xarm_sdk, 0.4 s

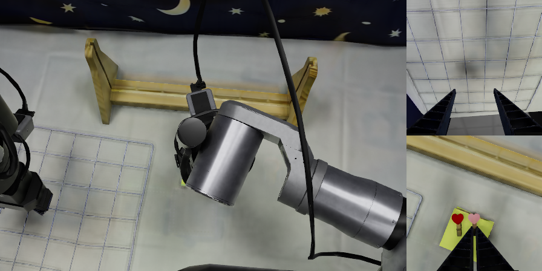R 391 18 30, 32 12 -94, 34 -94 0, 6. L 263 320 89, -8 1 -100, -11 -99 0, 65. Camera 137 14 876, 33 2 -94, 7 -100 0
right.set_servo_cartesian([391.2, 18.4, 29.9, -179.8, -19.9, 19.6])
right.set_gripper_position(52)
left.set_servo_cartesian([263.5, 319.8, 89.2, -179.9, 4.8, -6.2])
left.set_gripper_position(534)

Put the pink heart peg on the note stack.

right.set_servo_cartesian([391.4, 18.5, 26.8, -179.9, -20.0, 19.8])
right.set_gripper_position(175)
left.set_servo_cartesian([263.4, 319.9, 89.1, -179.9, 4.9, -6.2])
left.set_gripper_position(541)
